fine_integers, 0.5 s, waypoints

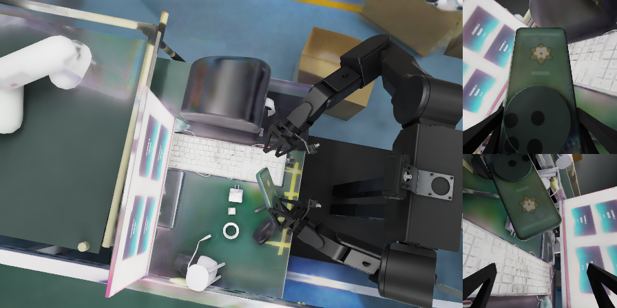R 319 -70 165, 48 81 -34, 47 9 88, 99. L 274 96 113, 90 -42 -14, -36 -50 -79, 75. Camera 424 126 1260, 2 -15 -99, -98 -19 1
31930,-7003,16514,10936,22394,17432,9852,27406,9616,11326,-16829,13539,-18203,7476

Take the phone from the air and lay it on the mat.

34260,-5331,15808,18890,17864,18448,9981,25552,19155,9265,-23137,7570,-16584,3342
